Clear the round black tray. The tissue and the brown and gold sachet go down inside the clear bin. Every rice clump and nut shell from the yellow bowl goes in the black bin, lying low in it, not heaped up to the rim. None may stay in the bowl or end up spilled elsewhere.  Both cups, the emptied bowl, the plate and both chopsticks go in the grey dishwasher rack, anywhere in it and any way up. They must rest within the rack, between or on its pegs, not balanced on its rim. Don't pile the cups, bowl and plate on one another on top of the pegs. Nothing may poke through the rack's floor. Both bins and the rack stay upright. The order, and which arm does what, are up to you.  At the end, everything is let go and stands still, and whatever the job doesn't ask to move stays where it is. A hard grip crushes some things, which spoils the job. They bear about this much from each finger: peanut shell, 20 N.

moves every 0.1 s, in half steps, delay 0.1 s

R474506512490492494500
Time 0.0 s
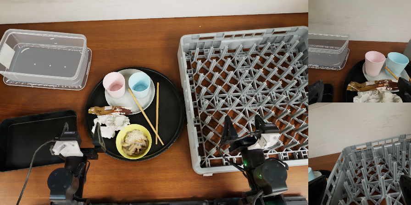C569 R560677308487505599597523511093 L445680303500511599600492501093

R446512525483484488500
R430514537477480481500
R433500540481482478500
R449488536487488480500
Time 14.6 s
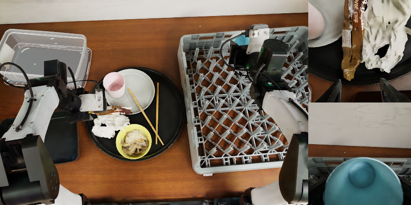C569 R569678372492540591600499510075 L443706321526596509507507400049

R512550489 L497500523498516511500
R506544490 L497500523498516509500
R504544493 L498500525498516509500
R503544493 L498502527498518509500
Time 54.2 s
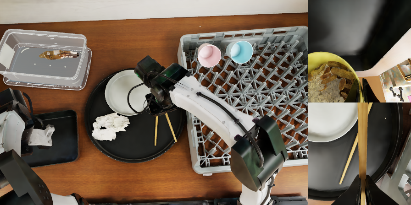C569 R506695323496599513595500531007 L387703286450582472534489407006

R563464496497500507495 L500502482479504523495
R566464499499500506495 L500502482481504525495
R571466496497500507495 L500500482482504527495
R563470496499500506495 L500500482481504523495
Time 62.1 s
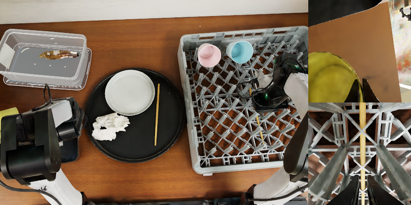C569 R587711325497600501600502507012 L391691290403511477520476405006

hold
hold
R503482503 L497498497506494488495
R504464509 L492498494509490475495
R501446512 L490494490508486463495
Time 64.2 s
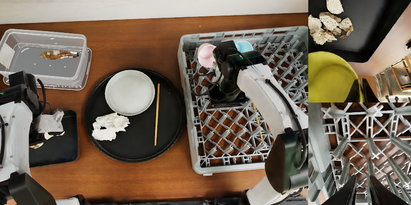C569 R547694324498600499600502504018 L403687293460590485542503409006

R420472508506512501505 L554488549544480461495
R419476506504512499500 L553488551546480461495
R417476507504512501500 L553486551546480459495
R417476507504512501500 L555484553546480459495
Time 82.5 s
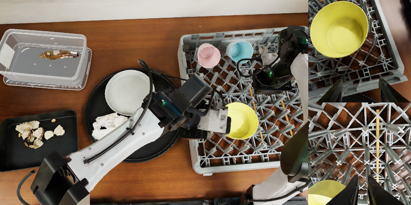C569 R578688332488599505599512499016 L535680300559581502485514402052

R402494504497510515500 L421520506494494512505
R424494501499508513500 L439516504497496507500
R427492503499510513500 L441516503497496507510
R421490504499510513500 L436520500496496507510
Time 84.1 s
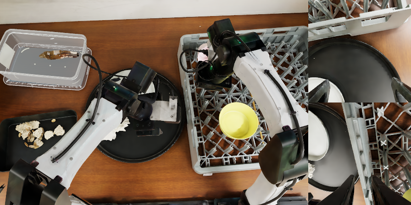C569 R532683335473596508595528488023 L501686308547588503494507400078

R404520512496510511500 L426536499494496512500
R402534510493508512505 L424538499494496512500
R407544513494510512505 L424540501496496511500
R411554514494510512500 L424542499496496511500
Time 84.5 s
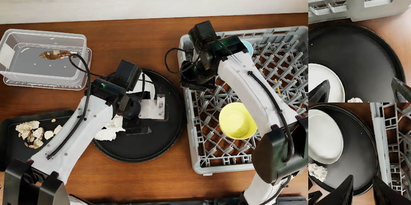C569 R518685337468594511593533486028 L491690310544590503497505400078

R422570508492508510500 L425544497495496513500
R436588498487506507500 L427544496495496513500
R449598493484506504500 L433544495493498514500
R461588491486504501500 L445540492493498512500
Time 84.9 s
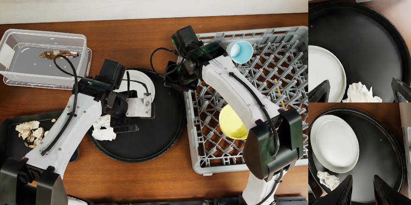C569 R508693340463592514591539483028 L481693312540591505500505400078

R465574492488502501500 L455542490492498510500
R470564493490502500500 L460544489490498510500
R472562494490500500500 L462544488488498509500
R475562491487500499500 L465542490490498509500
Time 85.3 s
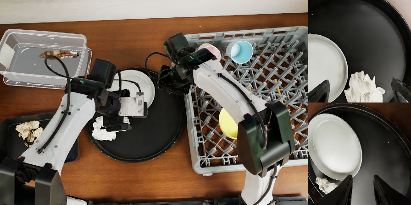C569 R504699341462592515590540481028 L476695314538592505500506400078

R477558491489500498500 L469538489490498509500
R478552493490500500500 L473536488490498509500
R480548492492498500500 L475536487489498507500
R482550492491498498500 L473536488489498507500
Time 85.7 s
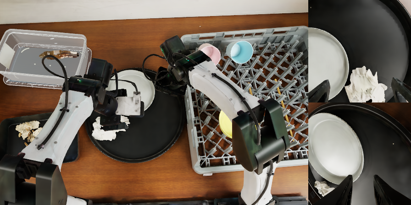C569 R502702342462591514589540480028 L474696314537593505500505400078

R481552490491498498500 L473534488489496507500
R483550488489498498500 L476532487489498507500
R487544489489498498500 L482530486491498506500
R489540488491498498500 L484528485491498506500
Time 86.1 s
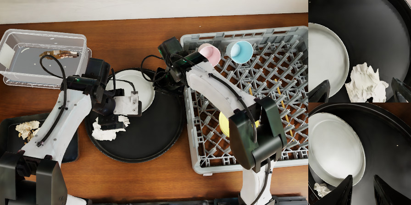C569 R501704342462591514589540480028 L472697315536593505501505400078

R489536488491498498500 L486528485491498506500
R489536488491498498500 L486526485491498506500
R489536488491496498500 L486526485491498504500
R491530490494496499500 L488524484491498504500
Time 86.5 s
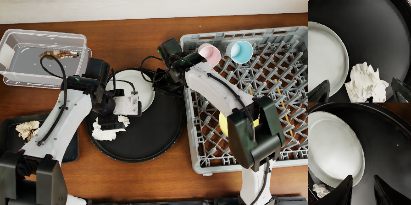C569 R500707341463592512590539479028 L472698314535594504501504400078

R495516495 L491518488495498503500
R498504499 L494508493
L498502499
hold
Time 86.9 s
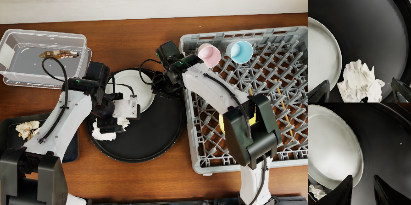C569 R499708340462592510590539479028 L471700313534594501501501400078

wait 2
R497516497 L498518500500496500500
R494530491 L495536497500494500500
R493542489 L494548493498494500500
R494542491 L496546493496496501500
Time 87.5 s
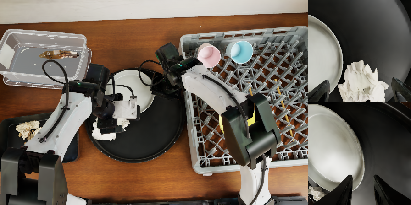C569 R498712340461592511590540481028 L470705313534594503502503400078

R497536497 L499540494496496499500
R498524499 L499530496
R498518500 L501524498
R497514503 L502520501
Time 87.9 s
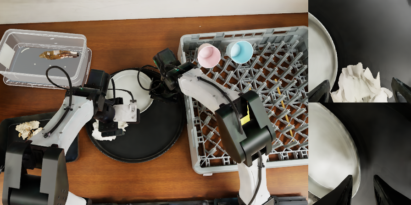C569 R497717340462592510590540481028 L470710313534594503503502400078

R497514503 L504520501
R495514505 L504522501
R494512508 L504522501
R494510510 L504520501
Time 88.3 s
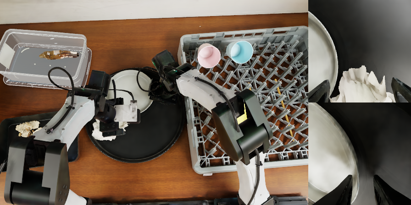C569 R497720339462592509590539481028 L470713314534594503503503400078

R496502509 L504512499
R496500509 L503506497
R498500509 L503504497
R498500509 L503504497
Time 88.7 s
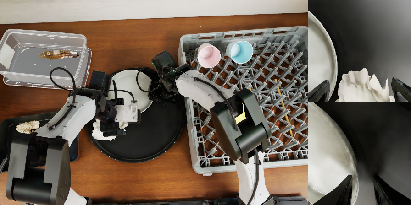C569 R496720340462592509590539481028 L470714314534594503503502400078

R498500509 L503504497
R498500509 L503504497
R498500509 L503502497
R499500506
hold
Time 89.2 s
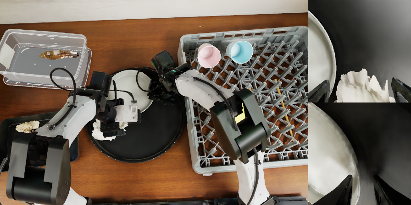C569 R496720340462592510590540480028 L470714314534594503505501400078

R499500502500502500473 L502500500500500500460
R499498502500502500473 L502500500500500500460
R502498501501502498492 L502500500500500500460
R509504496 L500500500500500500477
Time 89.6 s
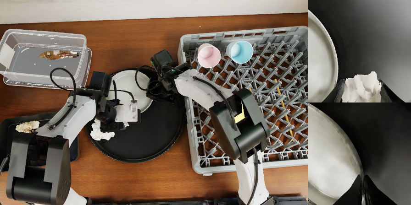C569 R495720341460591510589541480004 L470714314534594503505501400038

R509504496 L500500500500500500479
R509504496 L500500500500500500479
R510504498 L500500500500500500479
R510504498
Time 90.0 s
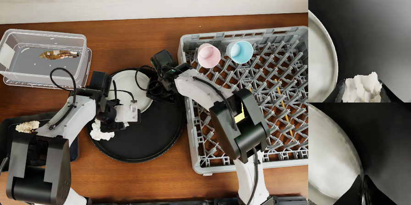C569 R495720341460591510589541480004 L470714314534594503505501400038

R508504498
R508504498
R508504498
R508502498
R508504498
R506502499
R506502501
R506502501 L503480505
R506502501 L504460509
R506502501 L506436515
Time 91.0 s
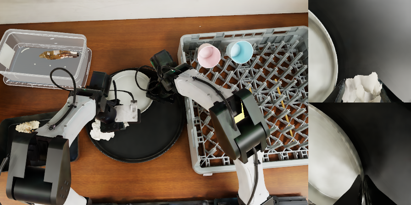C569 R495720341460591510589541479005 L470714312533594500505498400037

R506502501 L506416525508502498490
R506502501 L503404530514502499490
R506502501 L497394533518500500490
R505490497 L484392545521500501490
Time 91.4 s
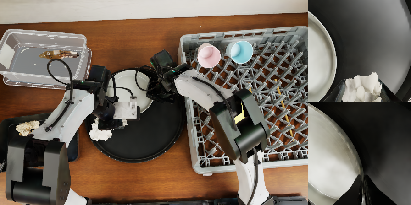C569 R495720341461591511589541479005 L470705313533594497505495400037

R504476493 L469394550522500505490
R504446493 L450402561525500509490
R503416493 L435408566527500512490
R516390498501500506497 L429412568528502516490
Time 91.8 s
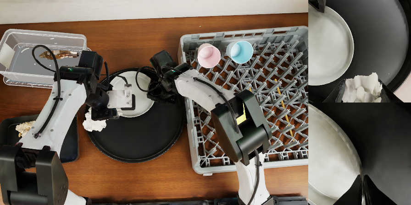C569 R498717338467594508591534477005 L464691319531595503508501400037

R525370509507500513497 L425418565524502517490
R528366516511500520497 L431432559521504518490
R531364528516502525497 L438446551518504516490
R533368525515502527497 L444452544516504515490
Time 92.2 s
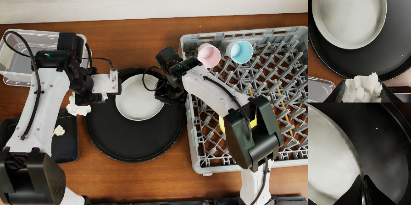C569 R508707335474596507593527474004 L455681328525596512508511401037

R514394517513498528497 L458460532513502511490
R513400513511498528497 L457460535513502511490
R520400508508498527497 L453460536513502513490
R534392504508498527497 L444456542514502515490
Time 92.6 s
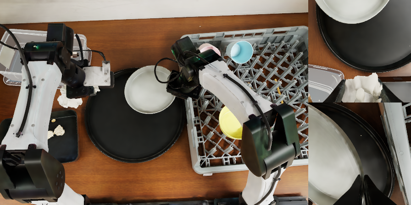C569 R517699335475596508592526471004 L449677332521596516508514401037

R517398512511498528497 L454462531511502514490
R513396513513498530497 L452466534513502513490
R515392511513496530497 L448466534513502513490
R526380515515498529497 L440464541514500515490
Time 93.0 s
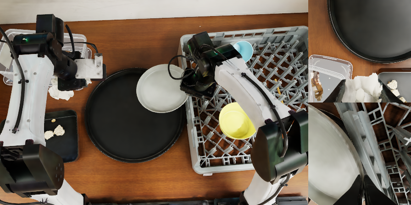C569 R527694333477597506592524468004 L443673337517596520508519402037

R509384521520498532497 L451470530511500514490
R511388522520498532497 L451472530511502514490
R517392512517498531497 L448472533511502514490
R532390513517498531497 L438472541514500515490
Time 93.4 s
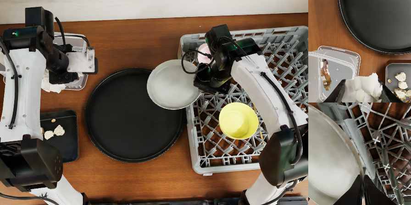C569 R537686333477597506591524465004 L437671342513596525508524403037

R516396517521498530497 L449476528511500514490
R517400519524498531497 L449478528512500516490
R525404511521498530497 L447476537514500515490
R541404509521500528497 L437476545516500517490
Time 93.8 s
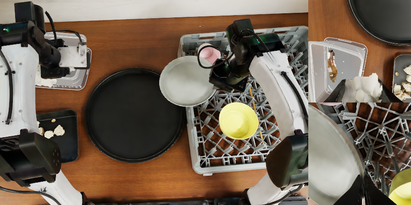C569 R547680332476597507589525463004 L430670346508595529508528404037

R524410515523498528497 L446480535512500516490
R524416513525496527497 L448484533512500516490
R531422509525496527497 L445484535514500515490
R546422506525500527497 L438484541514500517490
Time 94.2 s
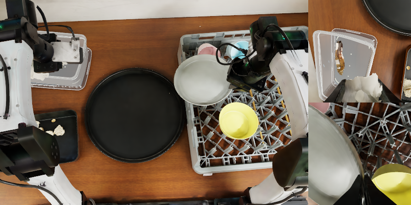C569 R558677331476597507588525460004 L424670351504594533507533406037

R529424512527498527497 L446486531512500516490
R528428514530498524497 L446486533512500516490
R533434517530498524497 L445486535512500516490
R548436513530500522497 L436488542514498517490
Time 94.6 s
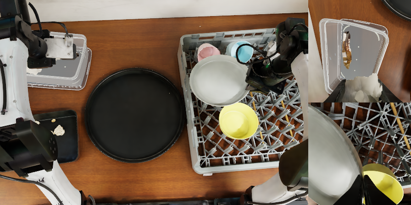C569 R570675329476597509587526457004 L417671356499593537507537407036

R528438516528498522497 L448488531512498516490
R529440520530498522497 L448488531510498516490
R537444520529498520497 L445488535512500516490
R554448520529500520497 L434492542514498517485
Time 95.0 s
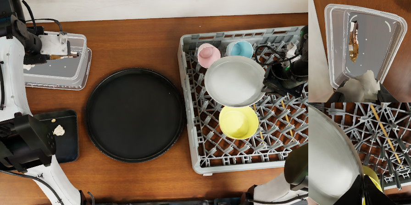C569 R581674327476596511585527455004 L411672362495591542506542410032

R534452525529498520497 L445492527510498516485
R533460527527498518497 L447492527510498516485
R539468526525500521497 L446490533512500518490
R557472526525502519497 L437494539512498518490
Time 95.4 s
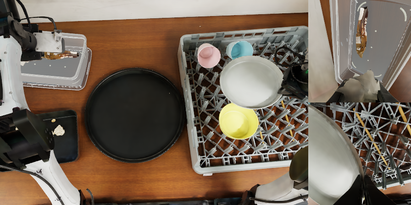C569 R592673325476596513584527453004 L404674367490588547504547412032

R537470528527500518497 L447496527507498515490
R536476531526500516497 L448502524507498515490
R542482531526500516497 L449504528510498516490
R558490530526504516497 L444514531510498516490
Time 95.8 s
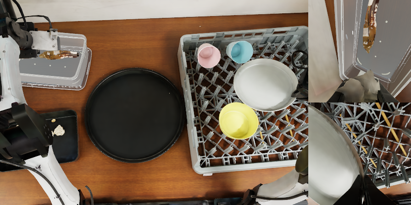C569 R602676323476596513583528451004 L398677372486585551502552415032

R540486532526502516497 L455518517505498511490
R532494534526500516497 L463536509500498508490
R536504539526500515497 L467544510500498508490
R548518540526504515497 L468556512498498509490
